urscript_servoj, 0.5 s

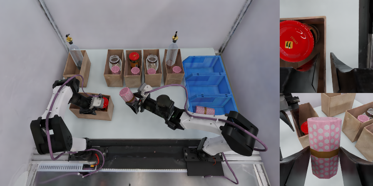R joints 58 79 38 38 -1 0, 226 69 221, 50 86 -5, 86 -50 0, 56. L joints 8 79 59 -80 35 106, 200 267 126, -5 -59 -80, -100 8 0, 21. Camera -170 7 951, 51 2 -86, 1 -100 -2
servoj([1.0059, 1.3801, 0.6663, 0.6683, -0.0255, 0.0044]) # right
rq_move(91) # right
servoj([0.1407, 1.3797, 1.0325, -1.3925, 0.6082, 1.8562]) # left
rq_move(195) # left

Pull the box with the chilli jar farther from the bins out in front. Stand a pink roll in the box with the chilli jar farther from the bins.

servoj([1.0070, 1.3706, 0.6701, 0.6649, -0.0207, 0.0069]) # right
rq_move(127) # right
servoj([0.1430, 1.3783, 1.0325, -1.3953, 0.6082, 1.8565]) # left
rq_move(194) # left
